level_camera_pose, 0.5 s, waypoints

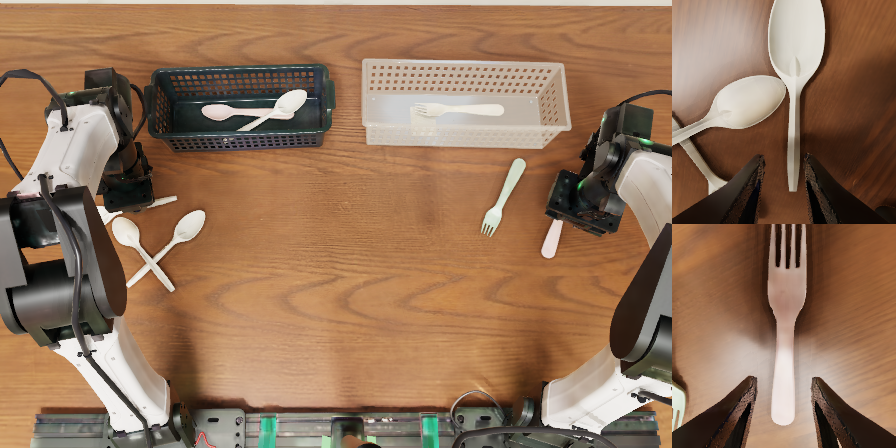R 379 849 305, 3 100 9, 92 1 -40, 37. L -309 842 326, -14 99 -7, -28 3 96, 28. Camera 888, 1 95 32, 100 -1 0
R595712326503600509592501460037 L423710331486599493472503596028

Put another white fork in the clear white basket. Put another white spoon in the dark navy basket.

R595710327505599512591500459037 L423710331486599493472503596027
